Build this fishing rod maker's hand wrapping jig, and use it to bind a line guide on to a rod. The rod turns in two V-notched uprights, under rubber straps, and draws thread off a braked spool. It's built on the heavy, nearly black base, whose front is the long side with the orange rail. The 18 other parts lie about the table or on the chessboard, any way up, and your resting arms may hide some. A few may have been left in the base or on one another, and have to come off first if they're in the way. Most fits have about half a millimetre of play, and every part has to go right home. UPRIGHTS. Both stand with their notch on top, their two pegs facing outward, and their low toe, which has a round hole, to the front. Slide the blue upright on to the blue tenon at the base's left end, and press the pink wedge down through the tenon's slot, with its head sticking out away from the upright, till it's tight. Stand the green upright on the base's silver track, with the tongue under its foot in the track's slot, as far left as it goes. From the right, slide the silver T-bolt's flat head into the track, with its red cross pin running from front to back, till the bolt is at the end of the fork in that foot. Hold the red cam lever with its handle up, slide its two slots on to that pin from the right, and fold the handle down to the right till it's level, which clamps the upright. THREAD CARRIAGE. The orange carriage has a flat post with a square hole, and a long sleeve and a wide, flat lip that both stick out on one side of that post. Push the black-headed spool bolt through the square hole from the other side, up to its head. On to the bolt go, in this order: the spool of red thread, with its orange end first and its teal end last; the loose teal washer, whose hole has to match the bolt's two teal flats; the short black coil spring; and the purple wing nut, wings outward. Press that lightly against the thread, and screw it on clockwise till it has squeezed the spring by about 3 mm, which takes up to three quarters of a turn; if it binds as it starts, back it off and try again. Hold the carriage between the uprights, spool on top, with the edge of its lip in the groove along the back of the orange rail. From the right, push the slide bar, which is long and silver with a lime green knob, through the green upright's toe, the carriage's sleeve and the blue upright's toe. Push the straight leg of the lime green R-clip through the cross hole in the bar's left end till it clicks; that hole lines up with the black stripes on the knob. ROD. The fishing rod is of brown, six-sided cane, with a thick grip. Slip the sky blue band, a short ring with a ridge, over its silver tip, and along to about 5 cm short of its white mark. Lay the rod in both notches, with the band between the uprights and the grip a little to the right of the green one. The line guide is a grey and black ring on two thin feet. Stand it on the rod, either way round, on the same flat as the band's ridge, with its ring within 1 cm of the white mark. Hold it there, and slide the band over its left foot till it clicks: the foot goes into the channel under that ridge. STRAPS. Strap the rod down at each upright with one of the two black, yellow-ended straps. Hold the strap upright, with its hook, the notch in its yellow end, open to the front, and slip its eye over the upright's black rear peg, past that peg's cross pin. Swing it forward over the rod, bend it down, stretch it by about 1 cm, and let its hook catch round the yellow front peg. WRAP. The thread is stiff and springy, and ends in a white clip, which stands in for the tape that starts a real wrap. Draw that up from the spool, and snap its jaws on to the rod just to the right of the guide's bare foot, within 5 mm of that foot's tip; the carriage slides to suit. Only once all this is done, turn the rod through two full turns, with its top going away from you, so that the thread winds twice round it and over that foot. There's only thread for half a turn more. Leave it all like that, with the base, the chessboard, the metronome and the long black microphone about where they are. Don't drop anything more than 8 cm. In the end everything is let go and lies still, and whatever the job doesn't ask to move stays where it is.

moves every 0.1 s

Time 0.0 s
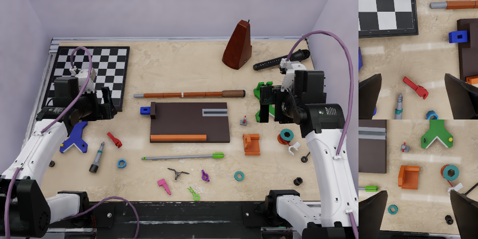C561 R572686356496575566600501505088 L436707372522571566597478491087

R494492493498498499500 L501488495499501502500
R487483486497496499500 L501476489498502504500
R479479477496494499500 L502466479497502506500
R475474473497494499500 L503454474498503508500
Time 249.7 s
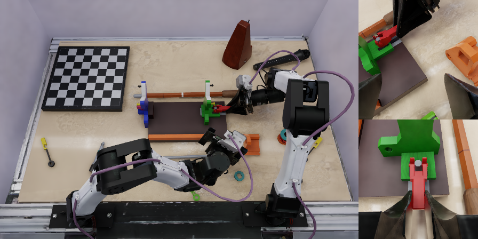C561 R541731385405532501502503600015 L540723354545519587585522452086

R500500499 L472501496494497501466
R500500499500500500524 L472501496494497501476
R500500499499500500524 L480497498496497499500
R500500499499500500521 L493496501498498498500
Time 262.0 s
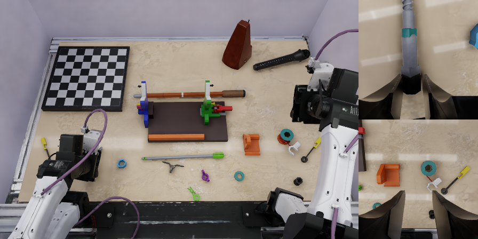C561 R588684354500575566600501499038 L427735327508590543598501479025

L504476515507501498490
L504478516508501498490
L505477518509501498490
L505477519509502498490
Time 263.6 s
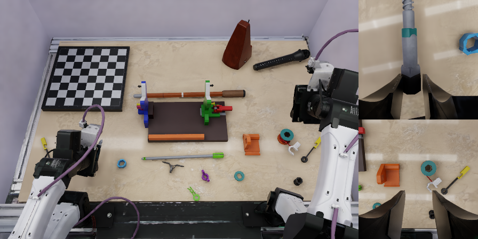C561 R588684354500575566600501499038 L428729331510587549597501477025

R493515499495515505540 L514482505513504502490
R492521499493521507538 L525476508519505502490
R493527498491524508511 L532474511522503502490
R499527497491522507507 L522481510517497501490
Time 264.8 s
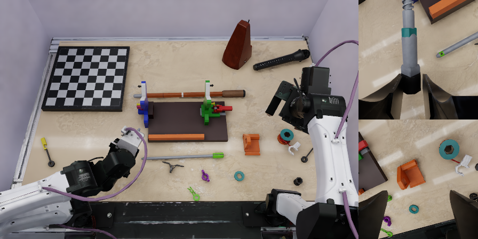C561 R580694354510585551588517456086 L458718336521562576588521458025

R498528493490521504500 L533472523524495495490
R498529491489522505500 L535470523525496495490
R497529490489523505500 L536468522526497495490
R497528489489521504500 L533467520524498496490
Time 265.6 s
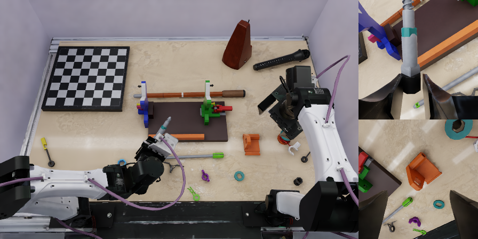C561 R574704355512593536564521426086 L483711345528530591584538461025

R496529486487522504500 L533463514524500495490
R496528486488520503500 L529465512522499496490
R495531485487522504500 L530465511521500495490
R494531484486524505500 L528463510520501494490
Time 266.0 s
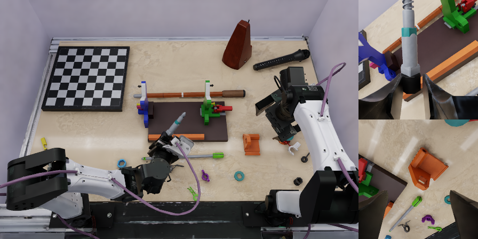C561 R571708355511595529551520416086 L493708348532516594581546465025

R497527484487519503500 L520468507516500494490
R495528484487520504500 L509475503511499494490
R493530483486522506500 L501481500506499495490
R492532483485524507500 L498486498503498495490
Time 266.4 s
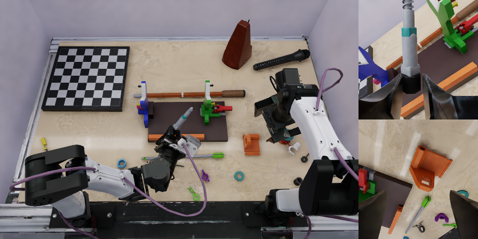C561 R569712355510597521534516407086 L498702350533503594582548469025

R493533483485523507500 L498491498502498497490
R495529483486521506500 L497493497501498497490
R497525483489518505500 L497495498
R498522485490515504500 L497497499
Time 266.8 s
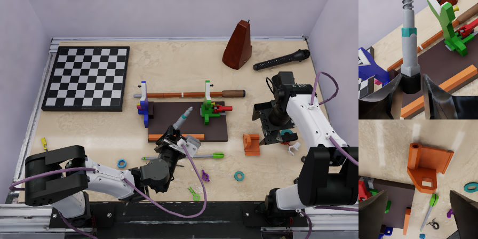C561 R566719354505599510514509401086 L498700350533501595583547471025

R499522485490513503500 L498498500
R500522486490513503500 L498498500
R501522485490513503500 L499499499
R502520485491511502500
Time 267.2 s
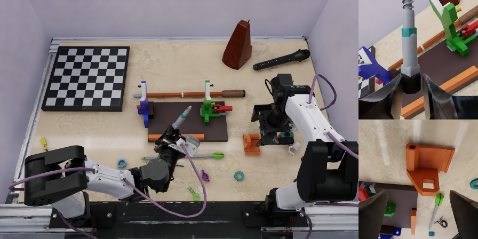C561 R565721354501600506504506400086 L498700350532501595584546472025

R503516485492508501500
R503514485492506500500
R503513484493504499500
R504513484492503499500
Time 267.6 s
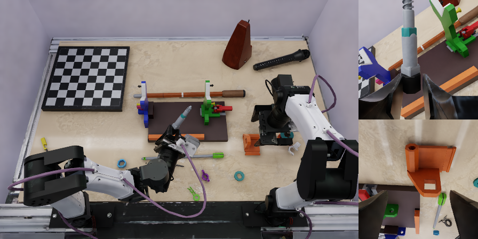C561 R565722355500600506500506400086 L498699350532501595584546472025

R504513483493503499500
R504510485493503499500
R503506489495502499500
R502502495
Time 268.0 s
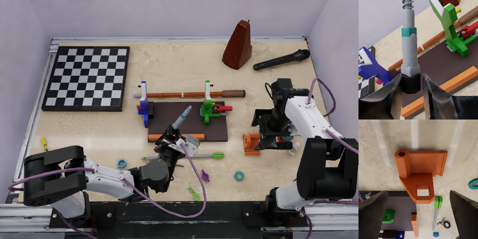C561 R565725352500600502498502400086 L498699350532501595584546472025

R502501497
R502501497
R502501497
R501500498
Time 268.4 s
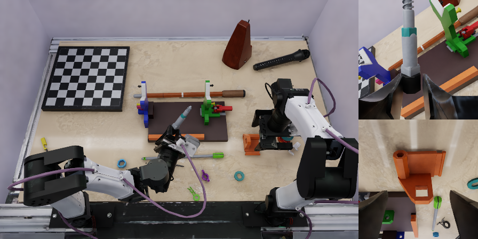C561 R565725351500600501498501400086 L498699350532501595584546472025

hold
hold
hold
hold
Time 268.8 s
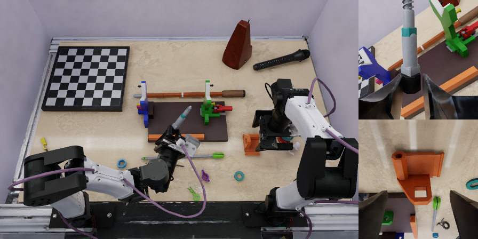C561 R566725351501600500498500400086 L498699350532501595584546472025

hold
R501510500
R502519500501500499500
R502519500
R502519504
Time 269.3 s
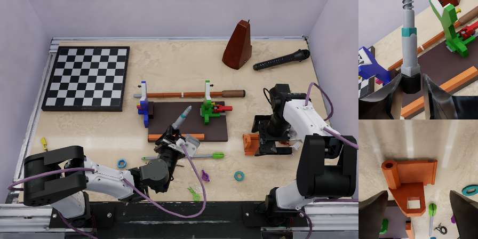C561 R566730348501600496498496400086 L498699350532501595584546472025

R502515509505500499500
R502516510505500499500
R502515509504500499500
R502510509504500500500
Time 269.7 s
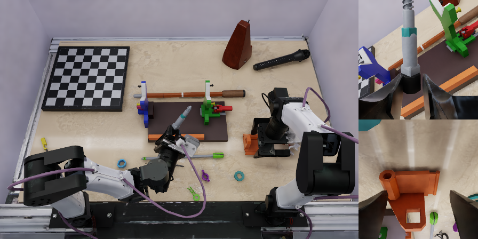C561 R566734349502600498497498400086 L498700350532501595584546472025

R501508508504500500500
R501509506503500500500
R501510505
R501511503
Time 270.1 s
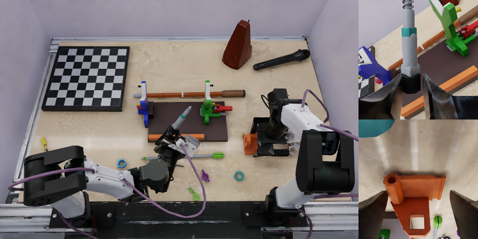C561 R566737350502600500497500400086 L498700350532501595584546472025

R501511501
R501506503
R501502505
R501501506
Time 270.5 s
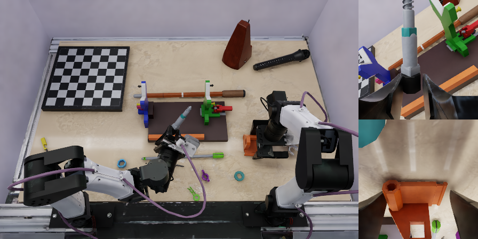C561 R566739349502600499497499400086 L498700350532501595584546471025

R501501506
R501501505
R501500504
R500500503
hold
